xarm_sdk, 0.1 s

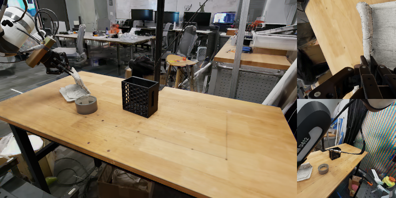R 622 331 115, 58 -37 -72, -61 39 -69, 9. Camera 49 -367 393, 81 38 -45, 44 -90 2
arm.set_servo_cartesian([622.4, 331.4, 114.9, -136.4, 0.3, -122.5])
arm.set_gripper_position(89)

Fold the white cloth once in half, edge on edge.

arm.set_servo_cartesian([587.3, 333.7, 101.6, -129.1, -0.2, -122.0])
arm.set_gripper_position(0)
